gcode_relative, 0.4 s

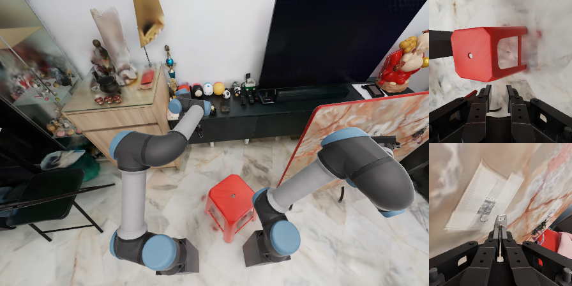R 376 -879 474, 66 -71 -26, -50 -67 56, 2. L 653 72 332, -41 -28 -87, 77 40 -50, 21. Camera -91 23 1173, 62 -4 -79, -9 -100 -3

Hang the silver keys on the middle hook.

T1 G91 G1 X2.4 Y-0.2 Z0.0 A0.0 B0.0 C0.0 S0.0
T2 G91 G1 X0.0 Y0.0 Z0.0 A0.0 B0.0 C0.0 S20.7
